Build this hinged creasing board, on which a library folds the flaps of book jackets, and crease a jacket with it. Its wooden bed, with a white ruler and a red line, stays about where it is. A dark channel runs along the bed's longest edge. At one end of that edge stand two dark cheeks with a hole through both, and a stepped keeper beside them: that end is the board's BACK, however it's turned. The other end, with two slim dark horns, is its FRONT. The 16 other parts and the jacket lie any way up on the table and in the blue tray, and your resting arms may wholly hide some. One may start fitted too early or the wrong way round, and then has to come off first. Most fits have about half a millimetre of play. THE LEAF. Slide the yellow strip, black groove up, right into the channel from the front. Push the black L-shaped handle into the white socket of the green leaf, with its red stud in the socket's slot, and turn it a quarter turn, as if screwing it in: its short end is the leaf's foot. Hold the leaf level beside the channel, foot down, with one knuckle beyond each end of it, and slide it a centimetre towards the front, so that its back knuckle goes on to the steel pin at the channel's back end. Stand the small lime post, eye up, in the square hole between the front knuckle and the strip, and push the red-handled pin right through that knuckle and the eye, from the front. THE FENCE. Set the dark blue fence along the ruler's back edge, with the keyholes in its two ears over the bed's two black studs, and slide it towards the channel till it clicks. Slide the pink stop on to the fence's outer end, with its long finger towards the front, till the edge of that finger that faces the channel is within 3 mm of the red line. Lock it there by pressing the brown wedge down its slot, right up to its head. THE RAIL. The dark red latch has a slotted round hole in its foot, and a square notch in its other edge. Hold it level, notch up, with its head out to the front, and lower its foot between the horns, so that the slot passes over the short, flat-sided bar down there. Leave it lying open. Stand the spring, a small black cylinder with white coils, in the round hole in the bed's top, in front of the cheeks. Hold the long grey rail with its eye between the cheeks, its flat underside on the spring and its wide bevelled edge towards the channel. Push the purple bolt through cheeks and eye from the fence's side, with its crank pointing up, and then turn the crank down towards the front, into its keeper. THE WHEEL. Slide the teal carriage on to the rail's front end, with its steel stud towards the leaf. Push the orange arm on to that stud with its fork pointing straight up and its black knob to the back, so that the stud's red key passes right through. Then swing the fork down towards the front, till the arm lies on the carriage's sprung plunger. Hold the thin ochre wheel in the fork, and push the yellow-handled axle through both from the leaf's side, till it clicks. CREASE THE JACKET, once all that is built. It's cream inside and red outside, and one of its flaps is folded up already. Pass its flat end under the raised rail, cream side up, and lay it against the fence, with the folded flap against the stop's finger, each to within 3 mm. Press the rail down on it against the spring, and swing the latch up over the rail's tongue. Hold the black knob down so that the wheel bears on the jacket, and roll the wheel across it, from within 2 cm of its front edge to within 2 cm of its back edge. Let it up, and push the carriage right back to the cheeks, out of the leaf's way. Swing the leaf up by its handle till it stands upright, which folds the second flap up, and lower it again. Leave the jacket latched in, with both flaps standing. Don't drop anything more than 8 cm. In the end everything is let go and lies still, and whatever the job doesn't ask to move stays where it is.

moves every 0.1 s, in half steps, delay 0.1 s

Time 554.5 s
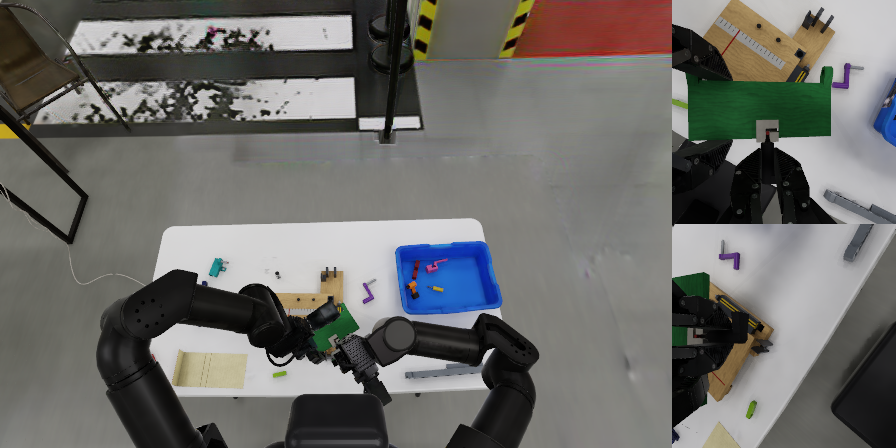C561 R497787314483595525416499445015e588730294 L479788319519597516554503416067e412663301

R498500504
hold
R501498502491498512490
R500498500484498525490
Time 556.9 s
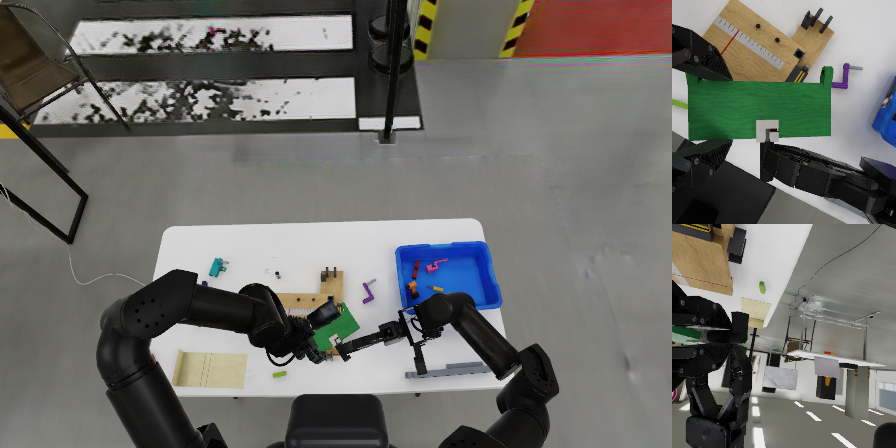C561 R498787315406518472485402485015e596739280 L479788319519597516554503416067e412663301

R498502501479500531490
R497502502479500531490
R497504502488500517490
R497504502
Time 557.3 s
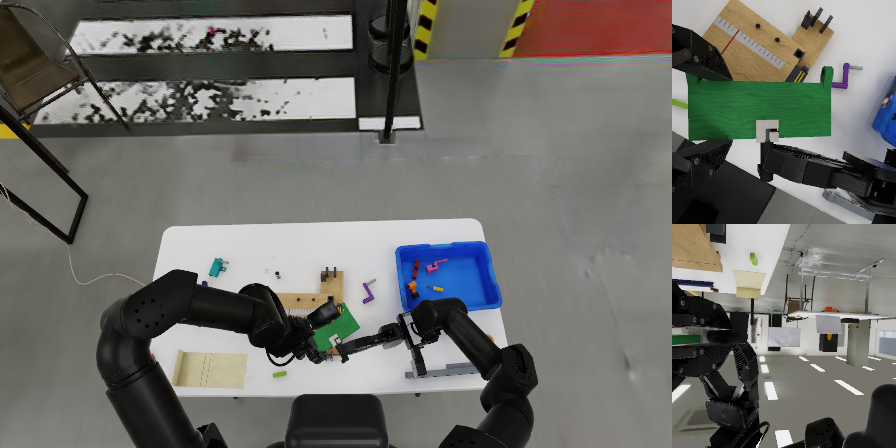C561 R497787315405494471507400499015e589743283 L479788319519597516554503416067e412663301

hold
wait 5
R501500502500500500514
R501500502500500500509
R500500500500500500507
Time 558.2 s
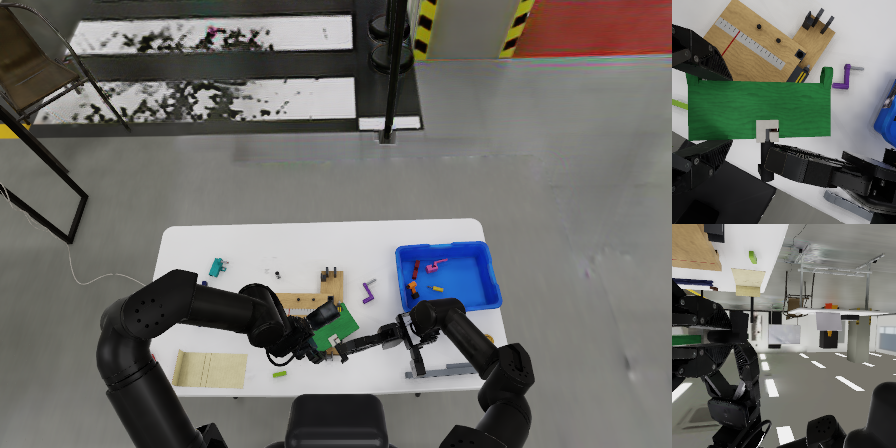C561 R497787315405493471507400500019e588744283 L479788319519597516554503416067e412663301

hold
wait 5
R508500501
R515500504
R529504508
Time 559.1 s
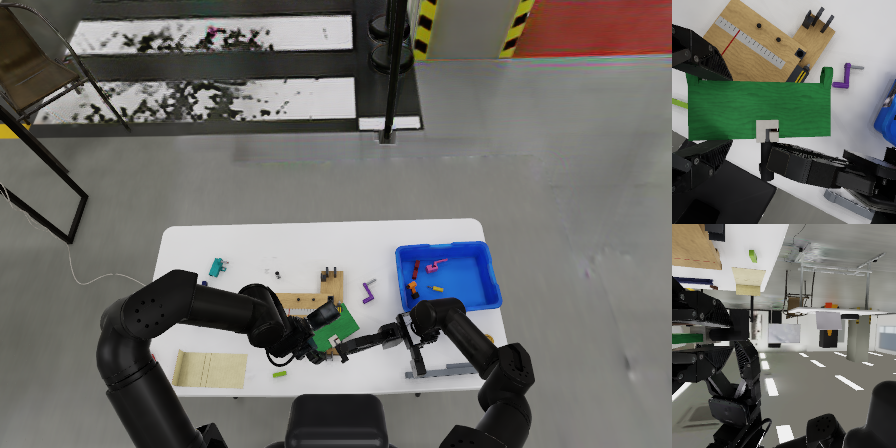C561 R498787315405492471508400500023e588743283 L479788319519597516554503416067e412663301

R540504513
R541506514
R535504513
R522502509
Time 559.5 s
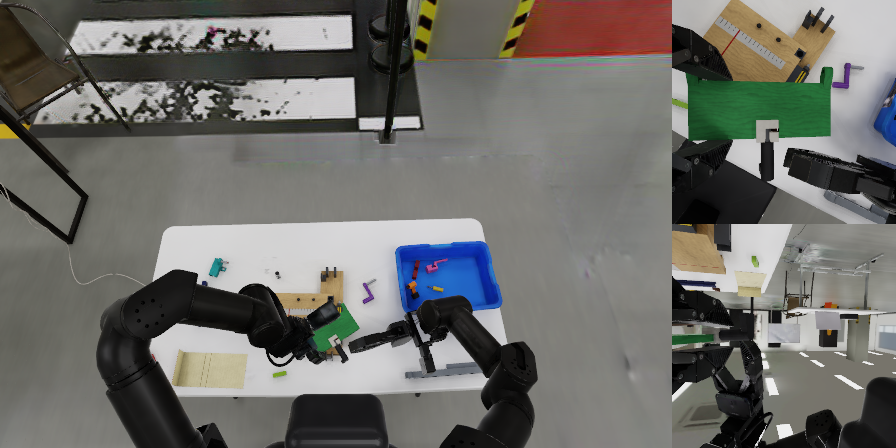C561 R505787317405492471508400500023e589742284 L479788319519597516554503416067e412663301

R509502506
hold
hold
hold
R518492504498506497516 L508480504500494497490
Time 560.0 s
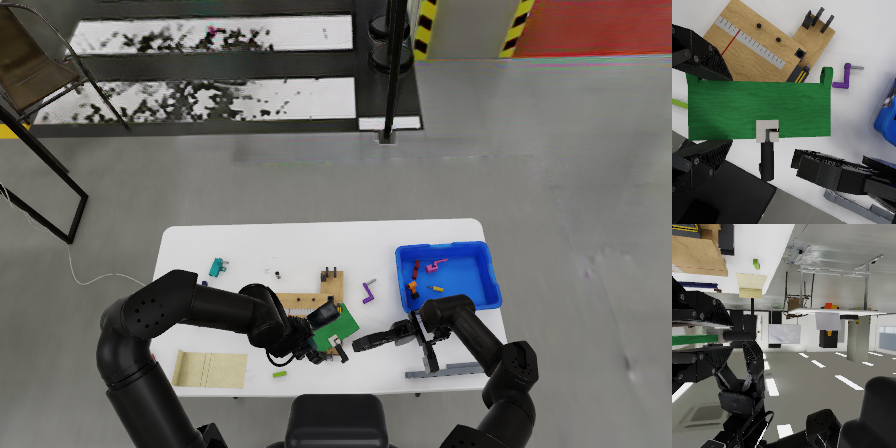C561 R507787318405493471507400500023e590741284 L479788319519597516554503416067e412662301

R536482505494510495516 L515458506499490496490
R576466510485524486513 L539428515498474487490
R598454516477536480505 L560410522494460479490
R603456520473544475500 L575438533496452475490
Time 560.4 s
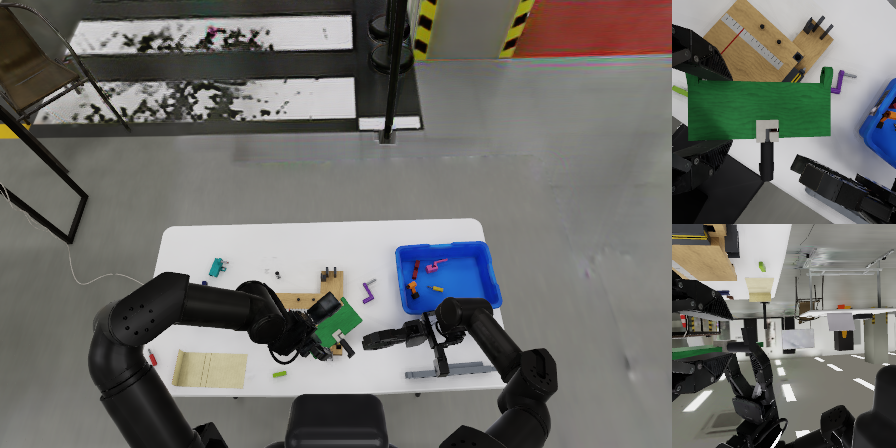C561 R516782320401498483501400508038e599737277 L484779320522596515566497425067e411660299

R585464519473544475500 L579476535495448474490
R567476512472544473500 L578522524491448474490
R556484510472544473500 L578542524491448474490
R542490503469542476500 L568582514490454477490
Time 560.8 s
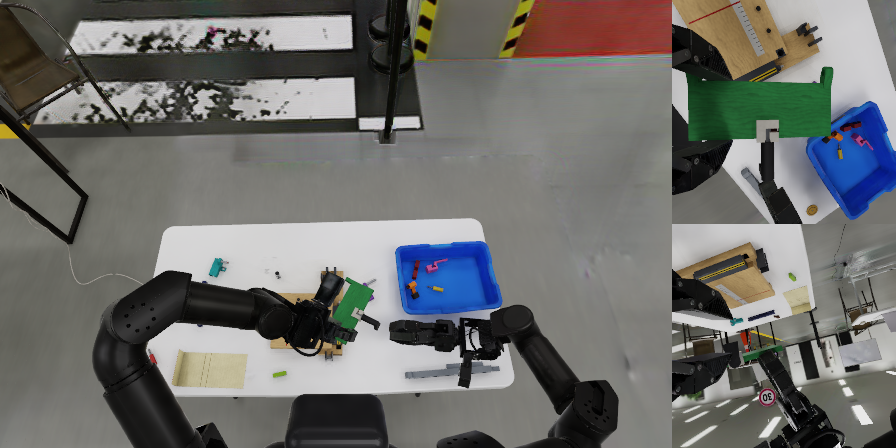C561 R532775326402516516489405528039e615723260 L500775328533592523587480455067e412664301

R538494501468542474500 L560610510490460480490
R526498501469542473500 L537602499492474489490e520614540
R516498501471542475500 L520574497495486494490e507590522
R487508500470540477500 L513534498496494495490
